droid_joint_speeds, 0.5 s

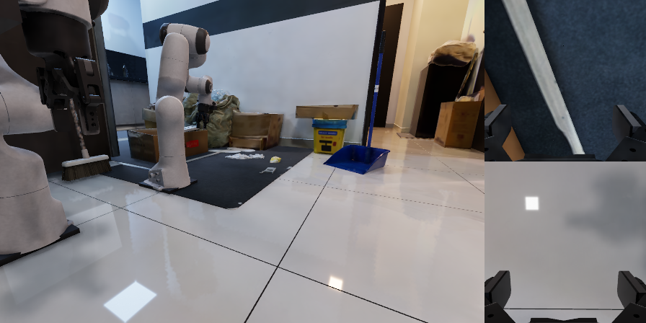R joints 1 -41 1 -153 0 112 46, 330 -242 315, 0 0 -100, -100 0 0, 85. L joints 52 11 64 -122 -2 120 1, -232 723 226, -8 -16 -98, 94 -33 -2, 78. Camera 740 -413 347, -48 84 -24, 87 50 0

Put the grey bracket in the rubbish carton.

[0.00, 0.00, 0.00, 0.00, 0.00, 0.00, 0.00, 0.00, -0.22, -0.27, -0.06, -0.24, 0.23, 0.11, -0.57, 0.08]
